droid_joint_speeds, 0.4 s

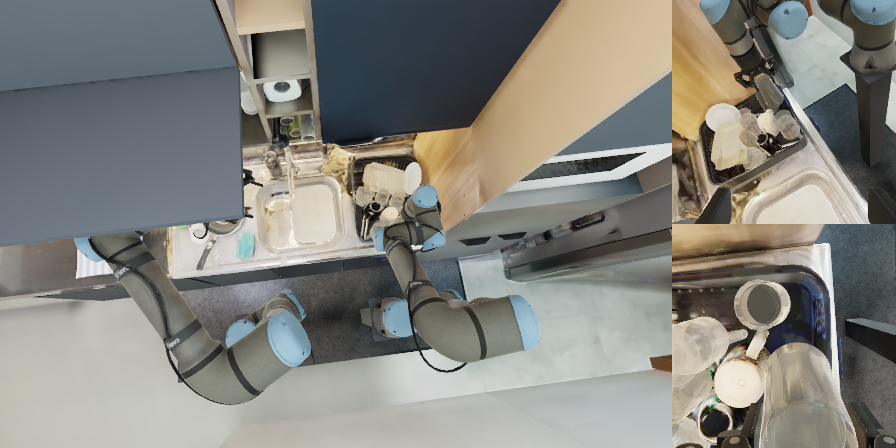R joints -85 -85 -138 -47 91 100, 358 -362 258, -1 0 -100, -100 9 1, 57. L joints -62 -78 -86 -133 56 159, 374 137 649, -9 -69 -72, -85 43 -30, 88. Camera 43 -47 1572, 25 -3 -97, -12 -99 0

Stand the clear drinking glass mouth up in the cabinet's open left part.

[0.00, 0.02, 0.01, -0.04, 0.00, 0.00, 0.81, -0.03, -0.02, 0.02, -0.01, 0.01, 0.05, 0.00]
